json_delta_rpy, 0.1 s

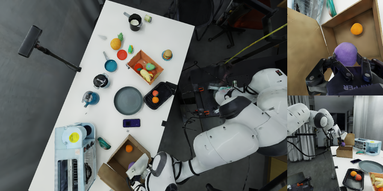R 806 348 182, 54 14 -83, -78 -30 -55, 63. Camera 668 -52 886, -2 -10 -99, -98 18 0

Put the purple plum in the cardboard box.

{"arm": {"position": {"x": 1.0, "y": 2.1, "z": -14.6}, "grip": 0.26}}
